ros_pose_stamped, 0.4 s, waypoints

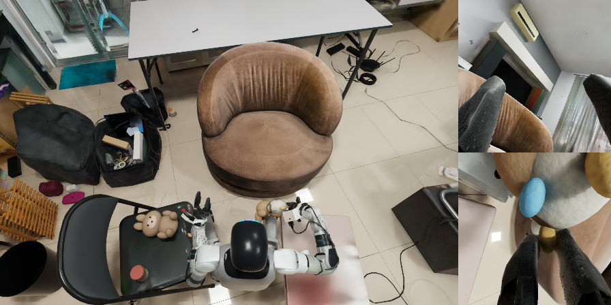R 279 -216 539, 47 35 -81, 74 33 58, 10. L 257 189 654, 69 -16 71, -60 -67 44, 61. Camera -171 46 1637, 56 3 -82, 5 -100 -1
right_pose: {position: {x: 0.2791, y: -0.2158, z: 0.5391}, orientation: {x: 0.500, y: 0.808, z: 0.289, w: 0.114}}
right_gripper: {position: 0.0099}
left_pose: {position: {x: 0.2575, y: 0.1888, z: 0.6536}, orientation: {x: 0.374, y: 0.084, z: 0.834, w: 0.396}}
left_gripper: {position: 0.0612}

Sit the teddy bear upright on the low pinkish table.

right_pose: {position: {x: 0.2749, y: -0.3049, z: 0.5186}, orientation: {x: 0.442, y: 0.870, z: 0.057, w: 0.213}}
right_gripper: {position: 0.0000}
left_pose: {position: {x: 0.2555, y: 0.1960, z: 0.6560}, orientation: {x: 0.373, y: 0.078, z: 0.840, w: 0.386}}
left_gripper: {position: 0.0611}
